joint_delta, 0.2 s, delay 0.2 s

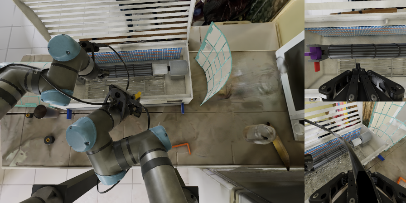R joints 112 -92 128 -150 -118 47, 450 -117 187, 50 -33 -80, -52 -85 2, 25. L joints -103 -109 -99 -59 92 -15, 559 51 134, 9 1 -100, 3 -100 0, 0. Camera 295 -217 852, 21 4 -98, 0 -100 -5

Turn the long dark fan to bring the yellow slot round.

R243503571315775037475 L490489515490499486501
